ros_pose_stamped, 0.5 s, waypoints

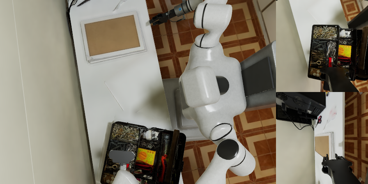R 125 -454 91, 85 8 -53, -52 -5 -85, 36. L 356 292 175, 0 0 -100, -98 20 0, 20. Camera 277 112 1301, -2 -15 -99, -99 12 0
right_pose: {position: {x: 0.1253, y: -0.4545, z: 0.0905}, orientation: {x: -0.647, y: 0.587, z: -0.328, w: 0.358}}
right_gripper: {position: 0.0363}
left_pose: {position: {x: 0.3564, y: 0.2919, z: 0.1754}, orientation: {x: -0.631, y: 0.776, z: -0.001, w: 0.002}}
left_gripper: {position: 0.0204}

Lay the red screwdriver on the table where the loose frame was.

right_pose: {position: {x: 0.1255, y: -0.4545, z: 0.0907}, orientation: {x: -0.647, y: 0.587, z: -0.328, w: 0.359}}
right_gripper: {position: 0.0372}
left_pose: {position: {x: 0.3554, y: 0.2883, z: 0.1622}, orientation: {x: -0.628, y: 0.778, z: -0.001, w: 0.003}}
left_gripper: {position: 0.0210}
